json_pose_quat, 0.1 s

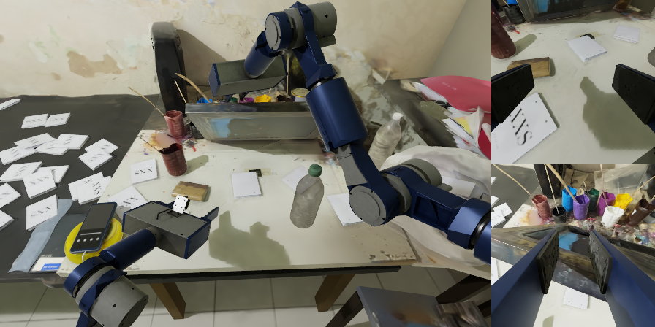R 714 26 315, 70 25 -67, 34 -94 0, 30. L 488 116 114, 79 -33 -53, -38 -92 1, 85. Base. Camera 115 -3 605, 74 0 -67, 0 -100 0
{"right": {"position": [0.714, 0.026, 0.315], "rotation": [0.071, -0.899, -0.157, -0.402], "gripper": 0.030}, "left": {"position": [0.488, 0.116, 0.114], "rotation": [0.097, 0.857, -0.168, 0.477], "gripper": 0.085}, "base": [0.000, 0.000, 0.000]}

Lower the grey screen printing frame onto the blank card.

{"right": {"position": [0.712, 0.026, 0.314], "rotation": [0.072, -0.898, -0.158, -0.405], "gripper": 0.028}, "left": {"rotation": [0.097, 0.857, -0.169, 0.477], "gripper": 0.086}}
